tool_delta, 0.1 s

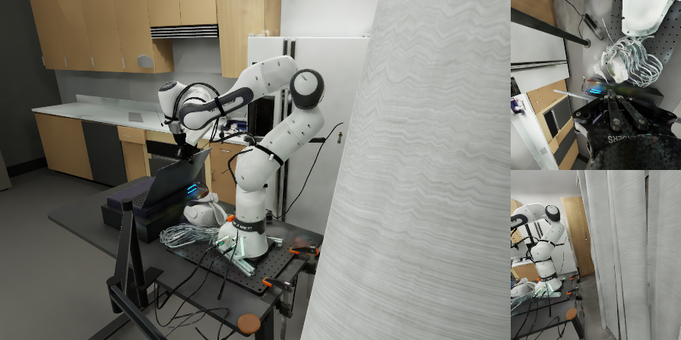R -268 435 1212, 10 93 35, -43 36 -83, 1. Camera 750, 0 37 93, 100 0 0

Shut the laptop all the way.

R442490478503498502499
